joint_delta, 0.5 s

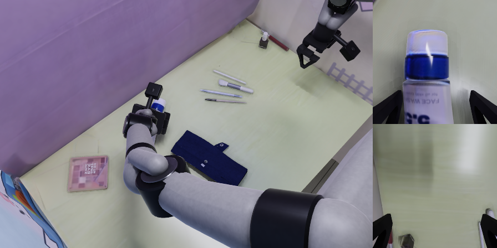R joints -64 83 -76 -91 -96 -59 6, 288 -457 153, 0 -1 -100, 0 100 -1, 88. L joints -57 7 -84 -44 51 11 -27, 542 -15 23, 24 -55 -80, -91 -42 1, 69. Camera 103 303 889, 35 -37 -86, -72 -69 0

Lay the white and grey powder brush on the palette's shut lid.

R500500500500500500500502 L433547480400553540521501
